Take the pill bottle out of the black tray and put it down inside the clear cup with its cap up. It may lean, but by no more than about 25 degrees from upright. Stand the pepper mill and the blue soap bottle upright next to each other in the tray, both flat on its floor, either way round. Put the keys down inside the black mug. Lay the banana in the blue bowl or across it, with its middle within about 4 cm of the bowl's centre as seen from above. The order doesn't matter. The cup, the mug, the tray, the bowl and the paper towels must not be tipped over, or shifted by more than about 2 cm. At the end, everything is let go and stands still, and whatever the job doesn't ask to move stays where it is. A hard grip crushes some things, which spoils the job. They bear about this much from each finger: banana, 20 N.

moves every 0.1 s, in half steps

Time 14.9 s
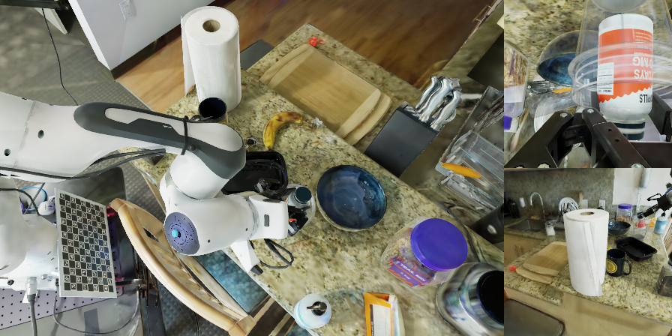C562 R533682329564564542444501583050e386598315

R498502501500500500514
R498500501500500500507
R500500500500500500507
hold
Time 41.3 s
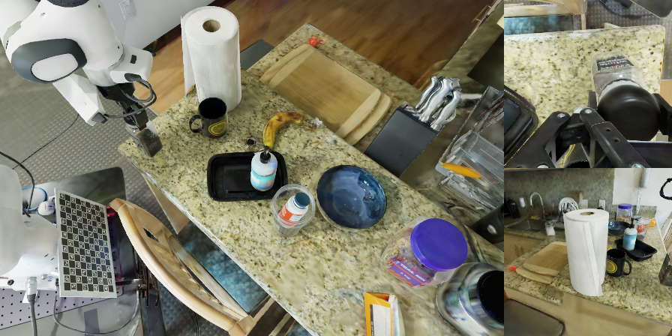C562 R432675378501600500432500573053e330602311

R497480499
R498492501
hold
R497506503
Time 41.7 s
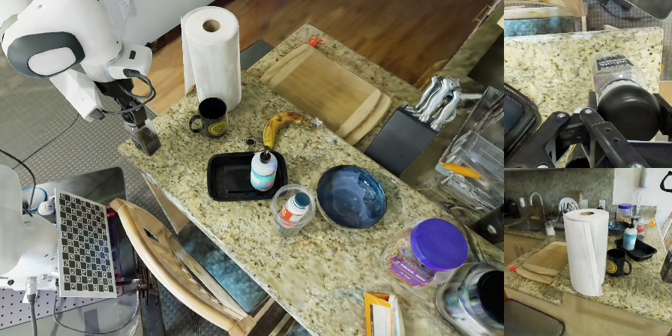C562 R432672377500600500432500573053e331602311

R497506503
R497502503
hold
hold
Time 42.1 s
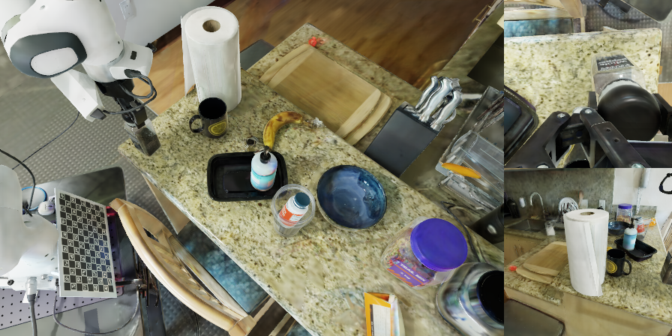C562 R432673378499600500431500573053e331601311

hold
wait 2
R528488489500510500490
R553478482500520500490
R560476479500522500490
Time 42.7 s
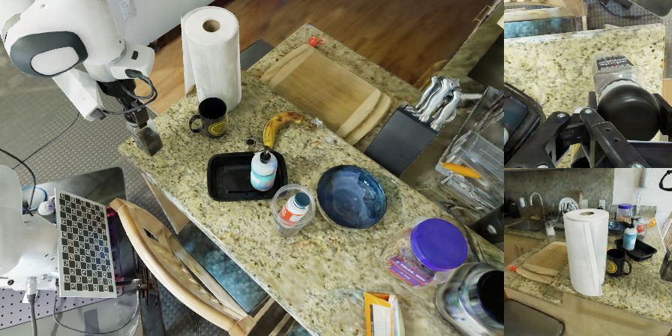C562 R434672377500600500434500575053e332601311

R574474475501526502490
R580474475499528503490
R589472474499530503490
R566480483499522503490
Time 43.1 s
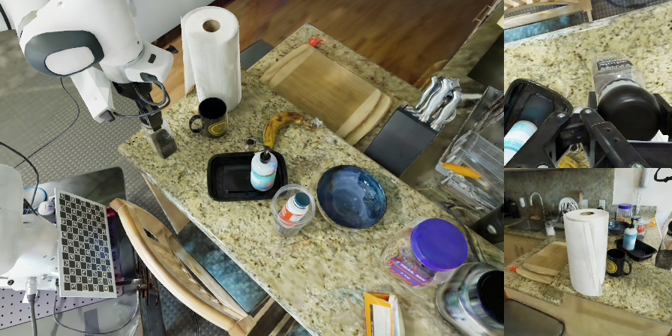C562 R446667372502600500446501584053e338599314

R568482482500524504490
R572482481500528504490
R584480474499532503490
R594482472499534503490
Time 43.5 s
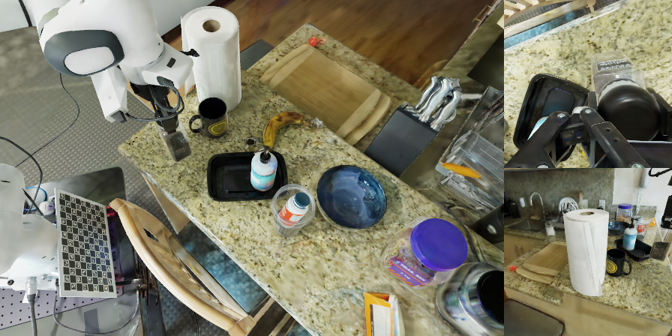C562 R457664369502600500459501591053e346597317

R598486470500534504490
R597490473500534504490
R597500473501534504490
R598506475501534504490
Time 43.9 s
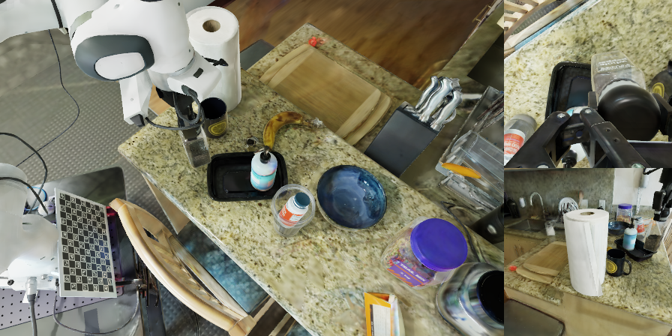C562 R469663364501600500474501597053e355595319

R598512475501534504490
R598518477501534502490
R601524478501534502490
R601530478502532499490
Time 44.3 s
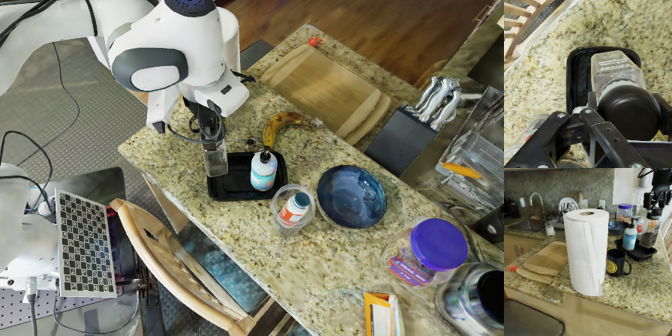C562 R483666358499600499494501600053e368595320

R581552488502524499490
R558566495504514499490
R535572501503508497490
R521558505
